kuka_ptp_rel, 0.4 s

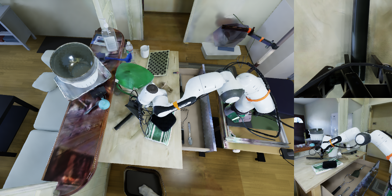R joints 6 51 4 -67 -1 141 134, 852 148 21, 38 11 -92, 77 -59 25, 40. Camera 706 513 1014, 5 -45 -89, -99 -11 0

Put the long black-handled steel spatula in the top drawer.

PTP_REL {A1 -0.06, A2 -0.64, A3 0.02, A4 -1.03, A5 0.02, A6 0.38, A7 -0.13}
GRIP(0.0)
